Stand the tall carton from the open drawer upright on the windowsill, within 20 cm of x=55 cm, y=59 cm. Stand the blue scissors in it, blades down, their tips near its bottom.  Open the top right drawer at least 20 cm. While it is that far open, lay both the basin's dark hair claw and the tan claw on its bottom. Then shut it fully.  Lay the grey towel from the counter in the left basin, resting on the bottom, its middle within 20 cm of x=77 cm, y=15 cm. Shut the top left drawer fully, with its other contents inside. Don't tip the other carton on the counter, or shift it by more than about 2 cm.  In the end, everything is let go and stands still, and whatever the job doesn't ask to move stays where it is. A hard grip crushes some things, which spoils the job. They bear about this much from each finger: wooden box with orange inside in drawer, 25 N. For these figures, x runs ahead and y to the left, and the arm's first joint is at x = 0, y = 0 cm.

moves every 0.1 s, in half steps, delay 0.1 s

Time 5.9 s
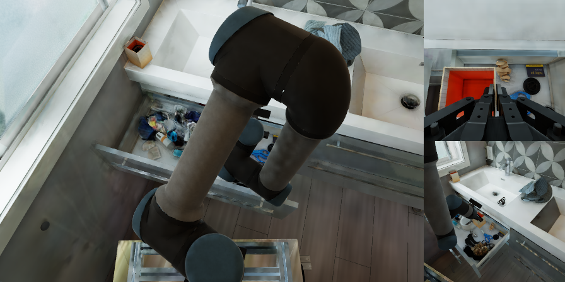C564 R538725371514588546595500470004

R498472486
R499484493
R502492496
R501494498
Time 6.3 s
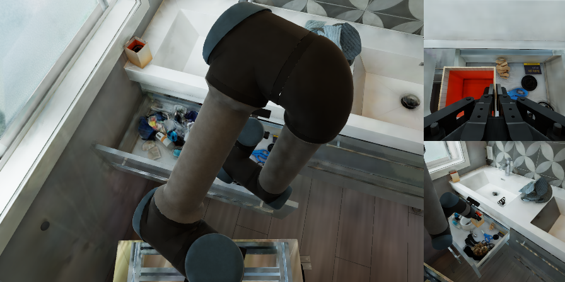C564 R538722370514587546595500470004

R501496498
hold
hold
hold
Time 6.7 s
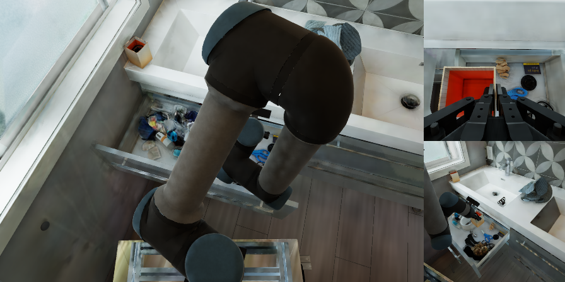C564 R538721369515587546595500470004

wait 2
R487488505
R471476510
R439450519
R414428527
R382404536
R360384541
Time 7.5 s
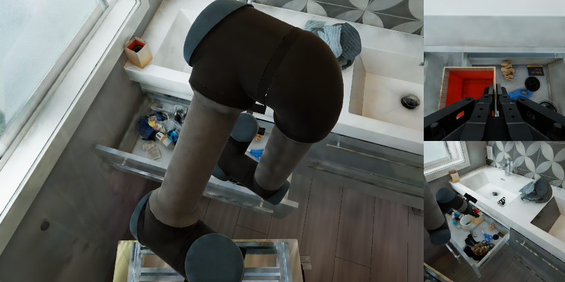C564 R530715372515587547595500470004

R344372546
R336364549
R331358551
R329356550
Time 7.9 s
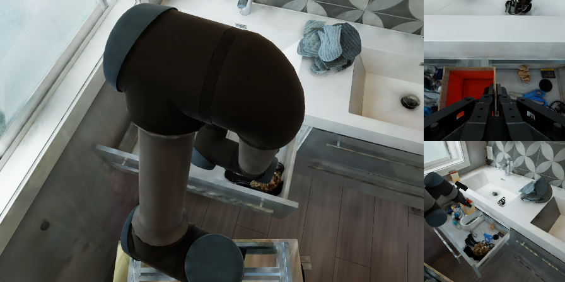C564 R512700378515587546595500470004

R328354552
R328352552
R328352552
R328352552
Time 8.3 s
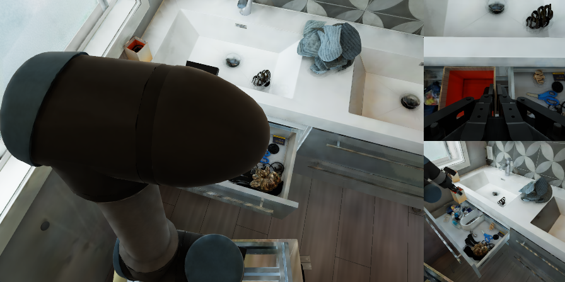C564 R492683384515588546595500470004

R326352551
R326352551
R326350551
R326350551
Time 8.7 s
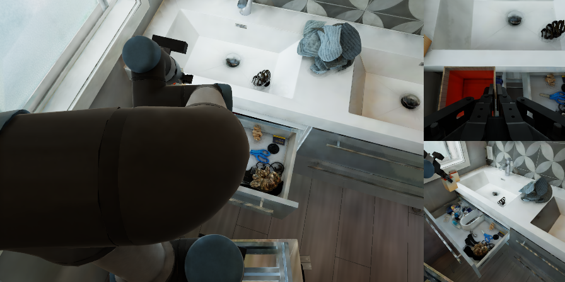C564 R471665390515588546595500470004

R325358553
R324364555
R324388559
R324408564
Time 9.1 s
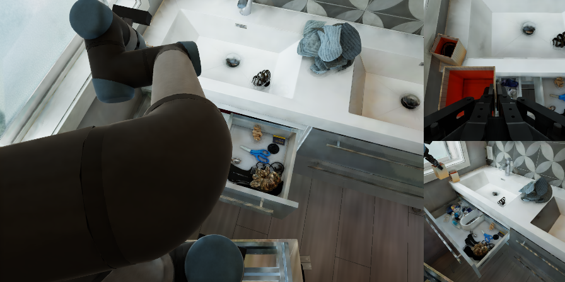C564 R451649397515587546595500470004

R330440566
R333464570
R342484570
R350498570
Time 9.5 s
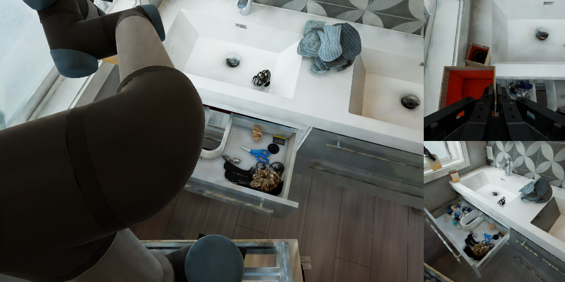C564 R431641405515587547595500470004

R370514561
R387526554
R416540539
R443552526
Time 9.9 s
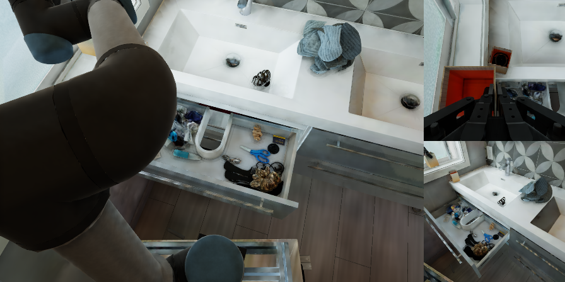C564 R416642413515587547595500470004

R464556514
R480556508
R488542505
R493532501
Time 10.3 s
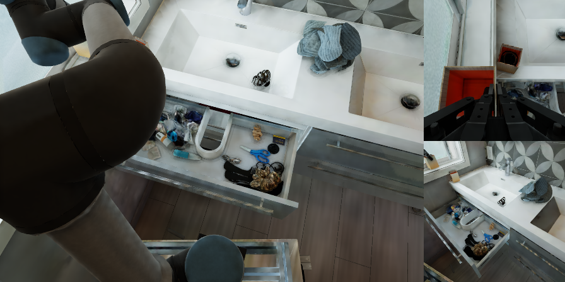C564 R412648414515587547595500470004

R496522500
R496516498
R496512498
R496510498
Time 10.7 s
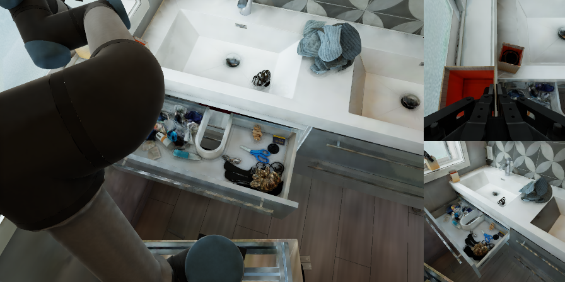C564 R412650415515587547595500470004

R496508498
R496506498
R498504499
hold
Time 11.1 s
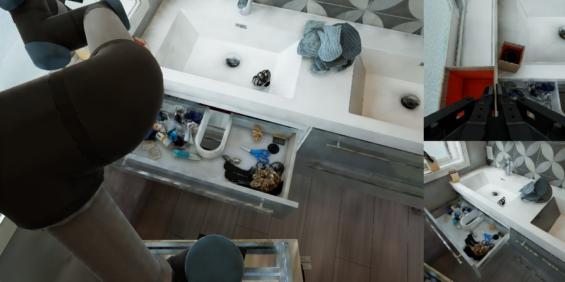C564 R411651414515587546595500470004

hold
hold
hold
R502498501500502500518
R502496501500502500518
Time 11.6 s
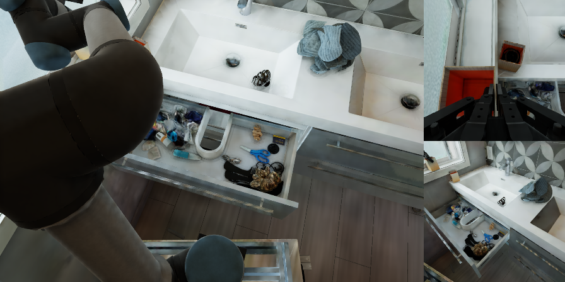C564 R411651414515587546595500470004

R499478497500502500518
R497456492500500500518
R495426487
R494398481
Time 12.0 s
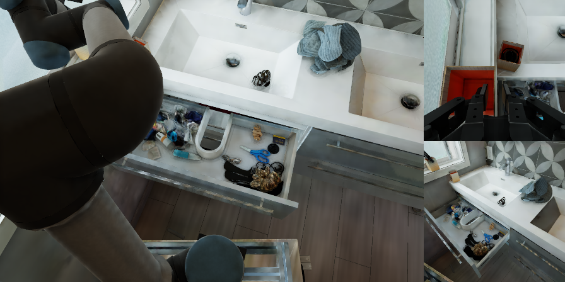C564 R411649414516588545595499469022

R512396470
R529400463
R562430450
R589460441
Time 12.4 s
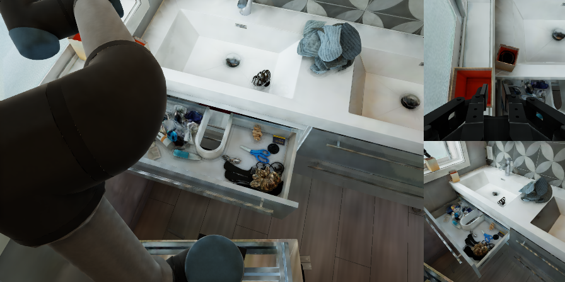C564 R413638410515588546595499470022

R627490426500498500500
R656512413500496500500
R676536408495486497500
R691554404491476496500
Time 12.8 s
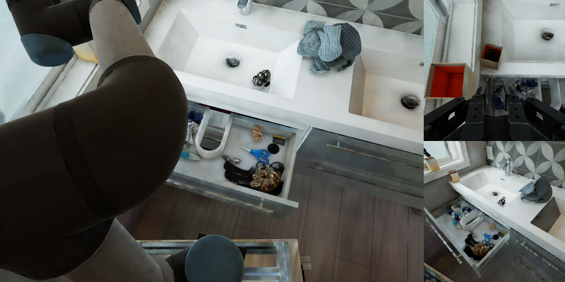C564 R429637401515588545596499471022

R695578406485460490509
R698596409479448488509
R696612413475436483515
R694622417471428482515
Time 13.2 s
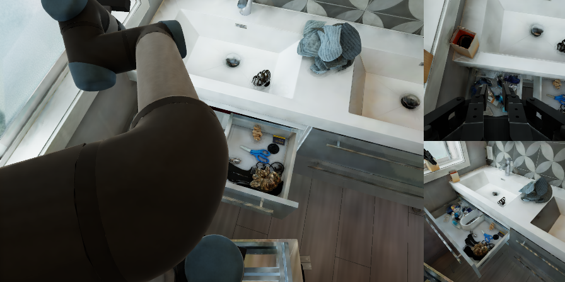C564 R453647391512590541599493488030

R691628418469424481513
R691632419468422480512
R691634419468420480513
R690634421468420480512
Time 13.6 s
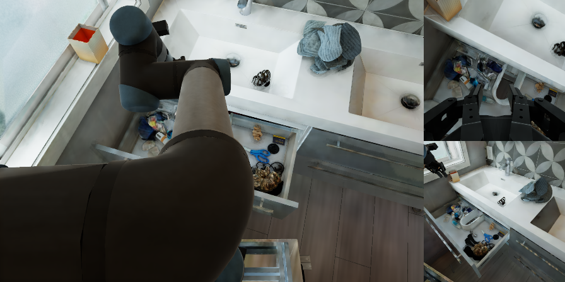C564 R476663381509595531597484521042

R692634422468418480513
R692634422468418480512
R692636420468418480512
R692638420466418479512
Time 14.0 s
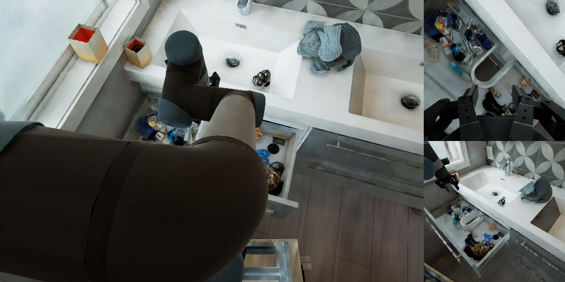C564 R500680372509597521582481554054

R692638420466420479512
R692640422466420479512
R681648430469426481511
R671656441470432483510
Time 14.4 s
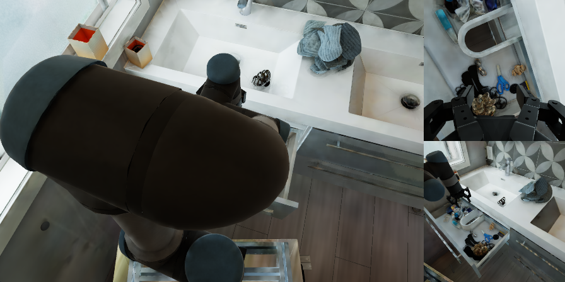C564 R523696363512599510558484580066

R649670459478446487507
R629680476481458489506
R605688495488472492500
R584694510494482495500
